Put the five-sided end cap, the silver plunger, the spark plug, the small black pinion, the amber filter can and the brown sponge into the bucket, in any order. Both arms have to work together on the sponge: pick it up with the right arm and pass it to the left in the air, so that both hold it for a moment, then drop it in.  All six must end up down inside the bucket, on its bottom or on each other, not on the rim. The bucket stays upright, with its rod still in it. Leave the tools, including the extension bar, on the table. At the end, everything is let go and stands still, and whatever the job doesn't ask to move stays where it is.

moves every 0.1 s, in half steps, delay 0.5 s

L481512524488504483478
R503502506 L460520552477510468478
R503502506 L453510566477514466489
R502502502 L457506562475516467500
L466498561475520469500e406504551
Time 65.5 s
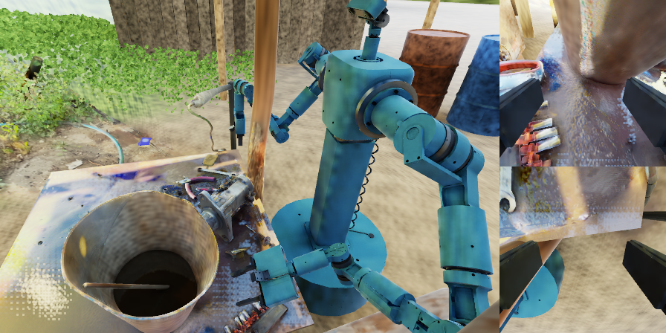C534 R489676571498600501488499599072e537657583 L491679359409540489477474594073e588628304

L472494559473522469500e410500555
L484488561473522469500
L492480561475524469500
L503478565475526469500
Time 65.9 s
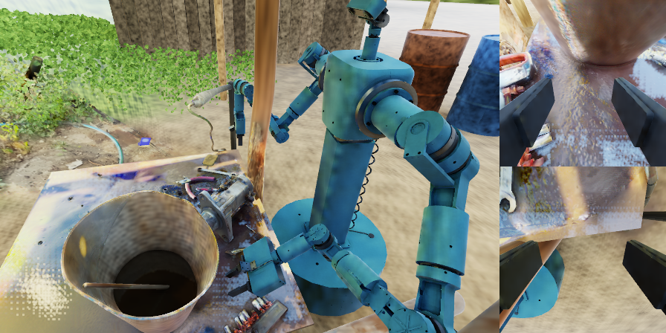C534 R489676571498600501488499599072e537657583 L484685368423562486482500598051e572630311

L513476570475526469500e420486576
L528478581479526468500e427494587
L539484588483524466500
L549488595486526464500
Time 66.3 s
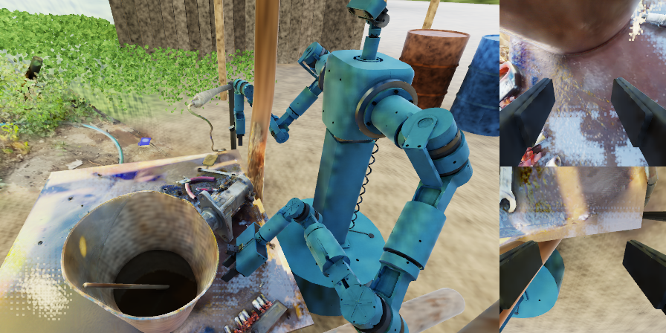C534 R489676571498600501488499599072e537657583 L482684380439577483503523597051e553628323

L556492598490528463500
L560500599496530463500
L562506597500532464500e478506582
L558518584503532466500e491516563
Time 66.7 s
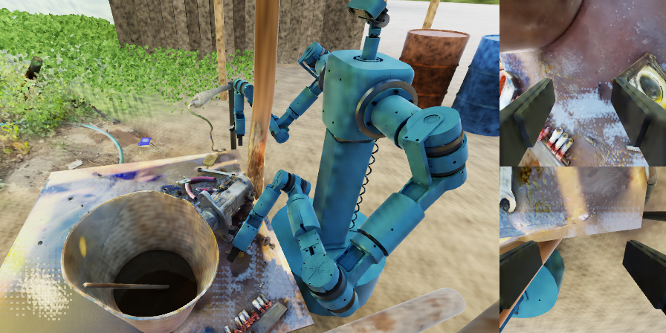C534 R489676571498600501488499599072e537657583 L489682395458588478529536589051e536624339

L555530576507530469500
L537534548506520477500
L521534526506512484500
L509518511503506492500
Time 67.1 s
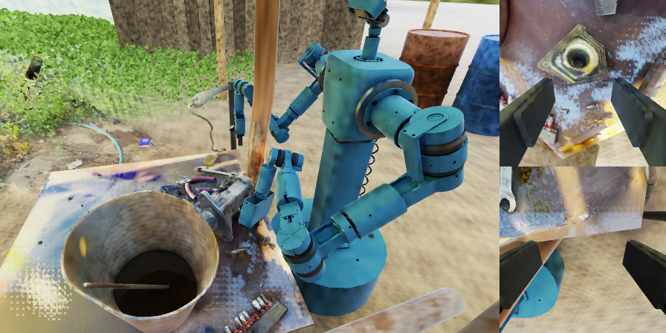C534 R489676571498600501488499599072e537657583 L503682415481596481558527577051e527622356

hold
L498498504
L498498504
L498496502
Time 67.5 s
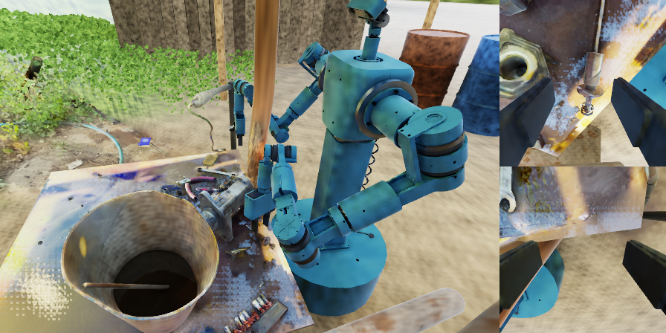C534 R489676571498600501488499599072e537657583 L512690427497599487574510567051e527625364

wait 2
L502538496508508497500
L505578492517516494500
L505570488513510495500
L503550492508502497500
L502526496504500496460
L502506496500500498460
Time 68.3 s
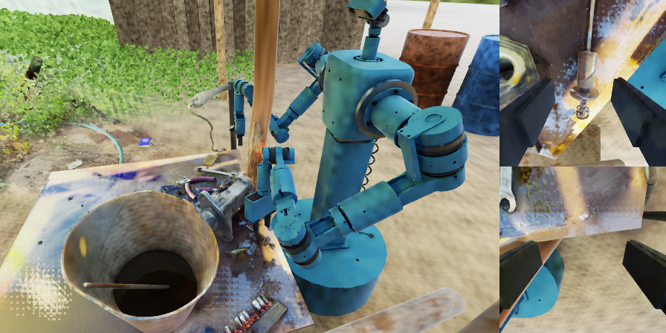C534 R489676571498600501488499599072e537657583 L512694427498600491576507564051e529627362

L500498500500500500462
L500500500500500500478
L500500500500500500478
L500500500500500500478
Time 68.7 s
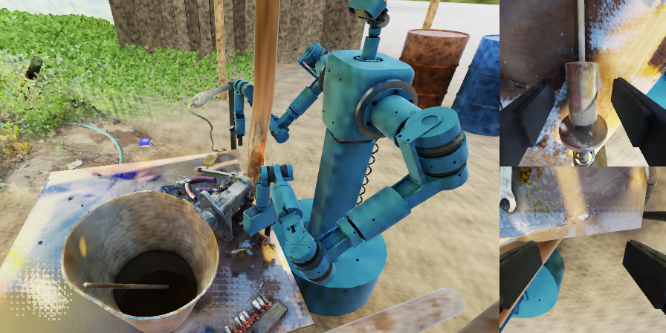C534 R489676571498600501488499599072e537657583 L513705426502600498579500561038e534632356

hold
hold
hold
hold
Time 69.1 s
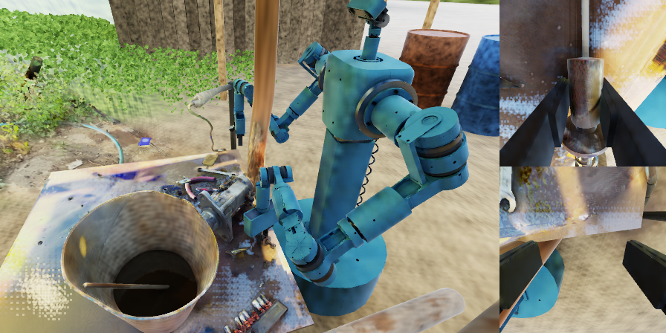C534 R489676571498600501488499599072e537657583 L513705426502600498579500561023e533631356

L495476485496500500490
L493454473492500499490
L488428463486500499490
L483410452482498498490
L473398447482498502490
L469394449481498504490
L461392454483496506490
L454388457485496511490
L443390466486496515490
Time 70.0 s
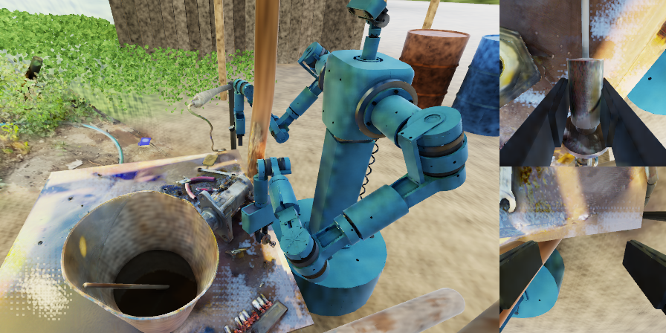C534 R489676571498600501488499599072e537657583 L511691417504599488579505561023e528623355

L433392471490496519490
L426396476492496521490
L421398482494494523490
L417404481495490526490
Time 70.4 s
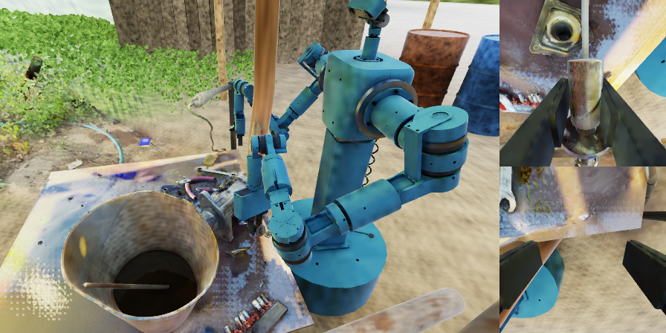C534 R489676571498600501488499599072e537657583 L503667405500597474577516562023e521609355

L414406477495486526490
L413424471498480524490
L411440465500474522490
L416468457504468519490
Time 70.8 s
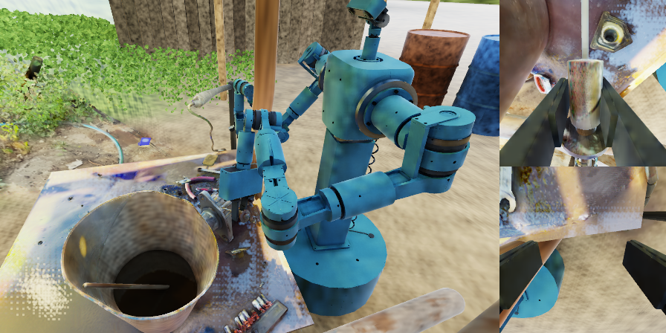C534 R489676571498600501488499599072e537657583 L488645400486594467571532563023e516593356

L420492454509464515490
L424526452513458511490
L423550450517454510490
L428568456521454508490
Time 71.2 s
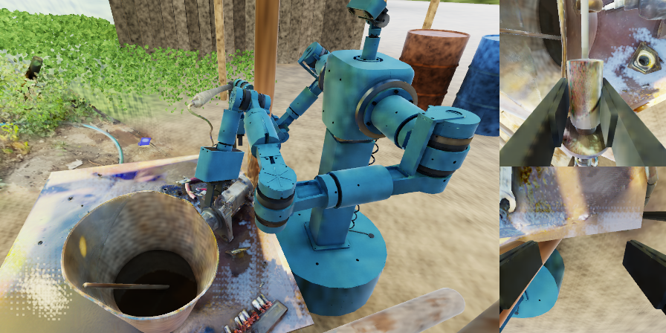C534 R489676571498600501488499599072e537657583 L468628394475589462553545572023e514582356

L436580461523454506490
L443598470523456506490
L448608481523456508490
L457614492523456508490
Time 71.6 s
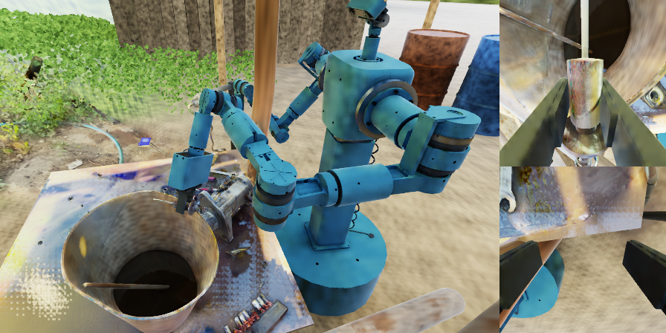C534 R489676571498600501488499599072e537657583 L450632384477590464523541588023e514582357

L462620498525456507490
L466622503527458509490
L469618509525458513490
L473606509523462512490
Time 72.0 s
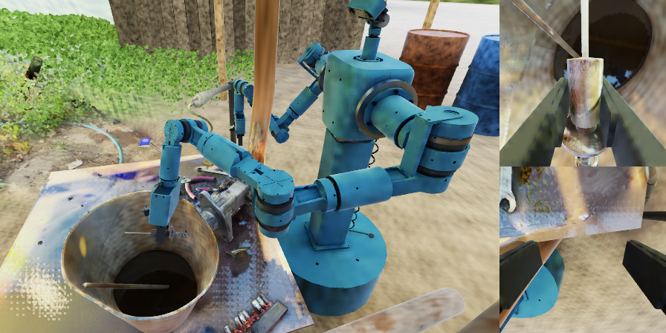C534 R489676571498600501488499599072e537657583 L437652377482595474488524596023e514591360

L479594512521466510490
L485570509515474510490
L491550505511482507490
L496526504506492503490
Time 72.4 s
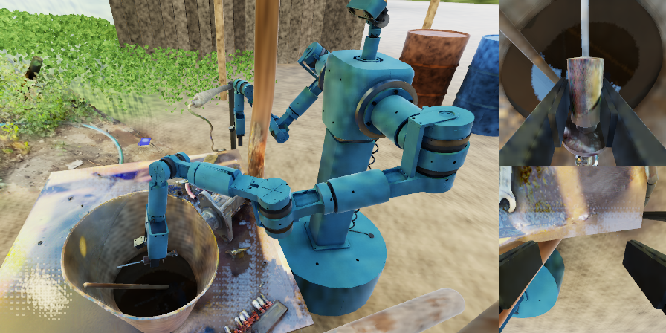C534 R489676571498600501488499599072e537657583 L428678377480597487455502589023e515602368

L500506500
Le503506494
hold
hold
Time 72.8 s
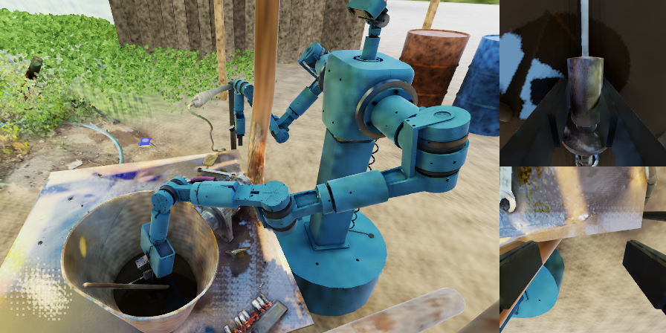C534 R489676571498600501488499599072e537657583 L424694379474597495437487577023e517609376

hold
L500500500500500500514
L500500500500500500512
L500500500500500500508
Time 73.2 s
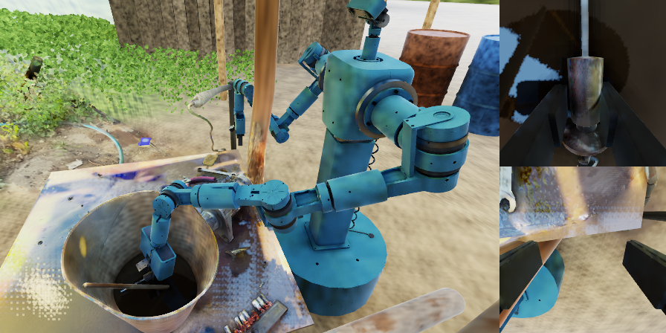C534 R489676571498600501488499599072e537657583 L424695380474596496438487577023e517609378

hold
hold
hold
L498476504496508500500
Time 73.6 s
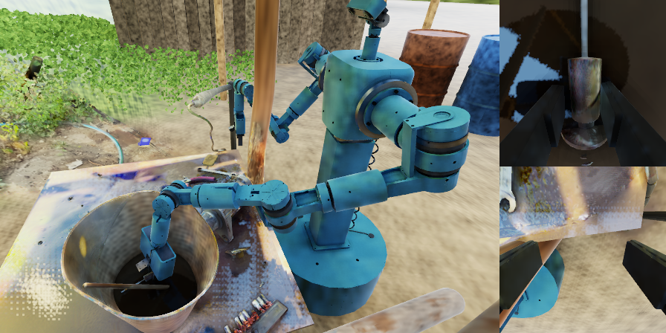C534 R489676571498600501488499599072e537657583 L424695380474596496438487577035e517609378

L495454508492516499500
L489430509486524499500
L489414511482530500500
L486396515480536502537e488456481
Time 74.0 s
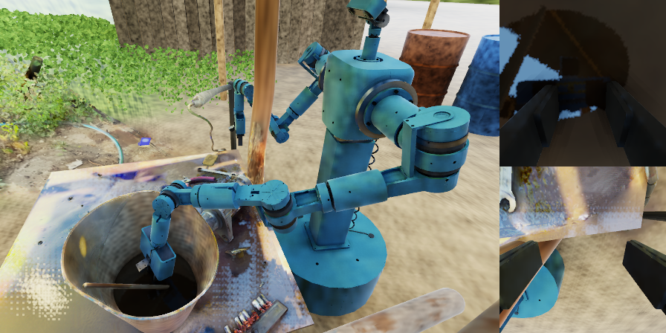C534 R489676571498600501488499599072e537657583 L424695380474596496438487577035e517609377

L486384517476542500537
L484386520474544501524
L486392523472544501509
L489404525474542499500
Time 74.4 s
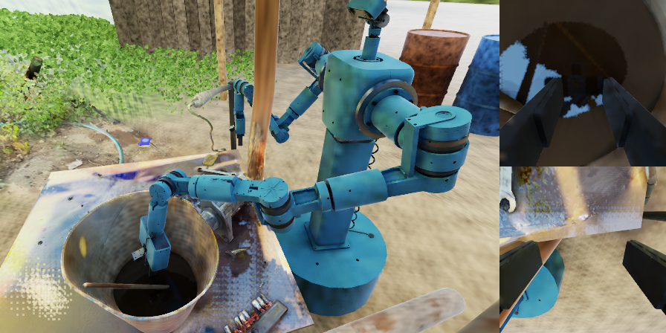C534 R489676571498600501488499599072e537657583 L422681383474596491452495588035e515603375

L491412529474542499500
L493422533474544499500
L494430538474544497500
L496438540474544495500
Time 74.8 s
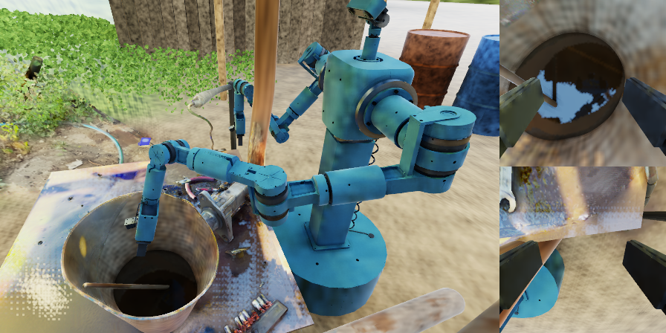C534 R489676571498600501488499599072e537657583 L420657385469593481484515598072e513593374

L498446544477544494500
L499454548477544494500
L501460550477544494500
L503468553477544492500
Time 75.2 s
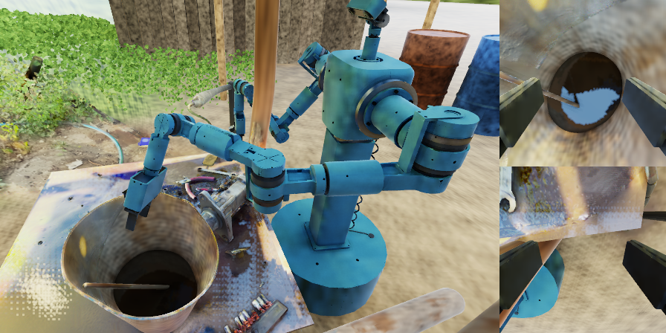C534 R489676571498600501488499599072e537657583 L418640392463589474517534592072e511584377

L505474553477544492500
L506482555479544490500
L509490553479544488500
L513500552479544488500
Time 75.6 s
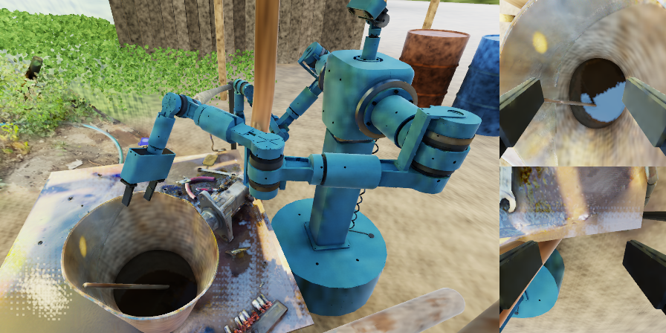C534 R489676571498600501488499599072e537657583 L418629403458586471549548573072e511577384

L515510552479544488500
L517524548479544486500
L520536542480542482500
L523556532480540480500
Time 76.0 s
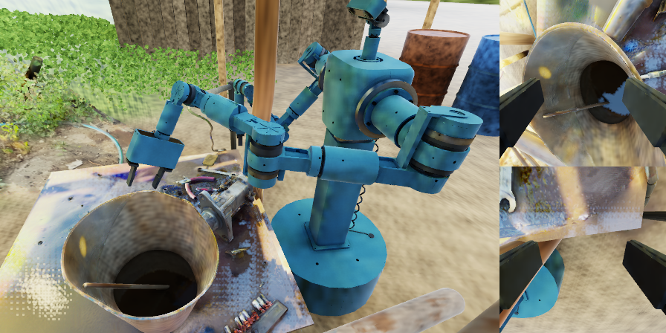C534 R489676571498600501488499599072e537657583 L419625415456585472575553541072e511574390

L528572525480540478500e504522521
L530596503480532476500e506534521
L530610483479524474500
L532616467483518474500
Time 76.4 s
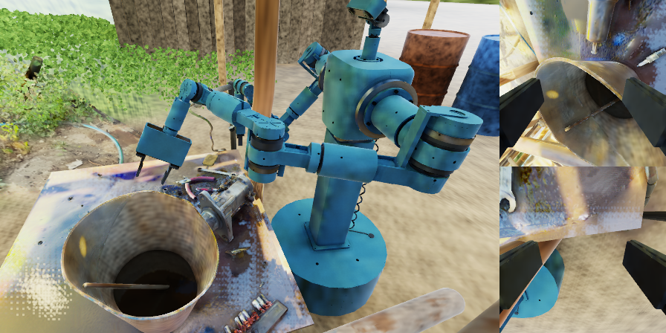C534 R489676571498600501488499599072e537657583 L423630425456586473589546504072e512575396

L530618459486510478500
L527616449490506479500
L528610447494506481500
L529596451496506483500e512550499
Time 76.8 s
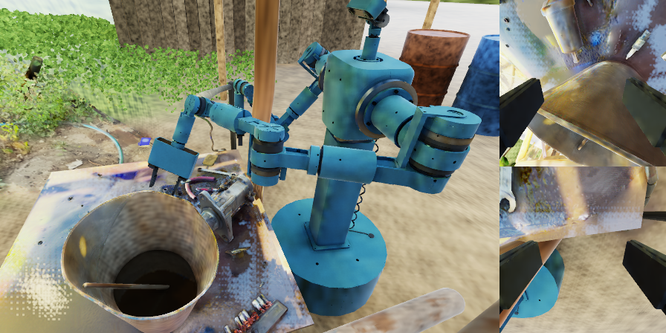C534 R489676571498600501488499599072e537657583 L429650426466589470593527474072e514583401

L529582453498506484500
L524562464499504488500
L521548474501504490500e506520499
L511526487501502494500
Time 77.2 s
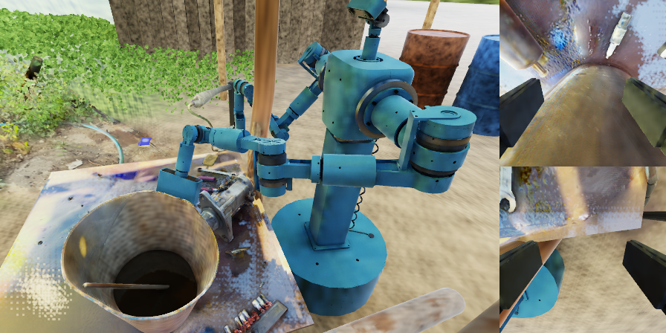C534 R489676571498600501488499599072e537657583 L435674417477591465593510466072e517596406

L504508496e501496508
L500500502e496490502
L496496498
L498498500
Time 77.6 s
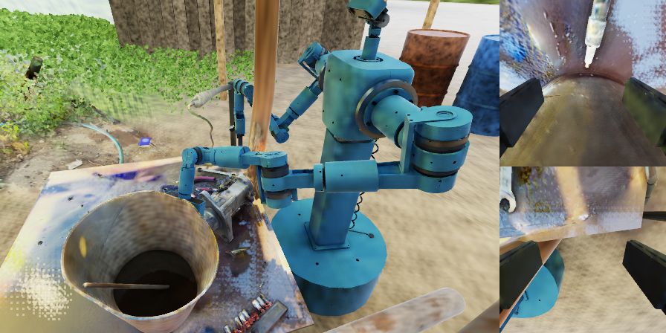C534 R489676571498600501488499599072e537657583 L440689409485592465592501461072e518603405

hold
hold
Le497498492
Le497498492
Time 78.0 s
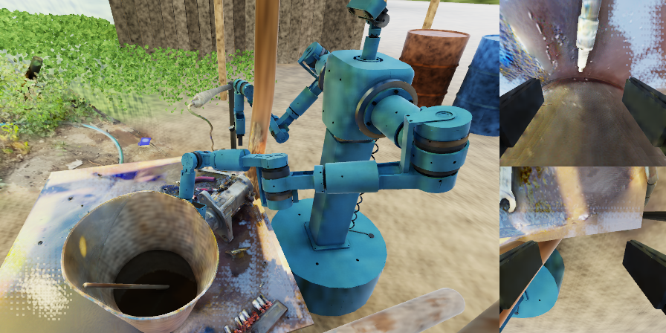C534 R489676571498600501488499599072e537657583 L440690408486593465593500462072e519604405

L498498498
hold
hold
hold
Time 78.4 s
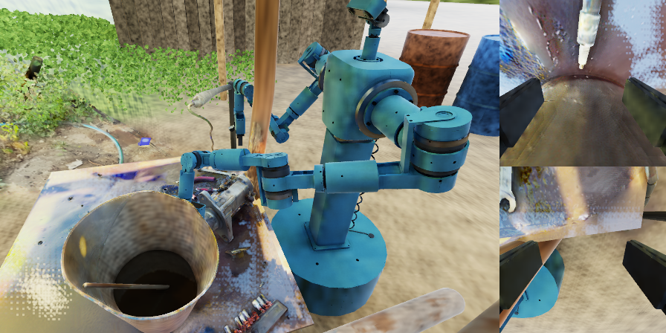C534 R489676571498600501488499599072e537657583 L441690409486593465592500462072e519604406

hold
hold
hold
L496508498504508496500
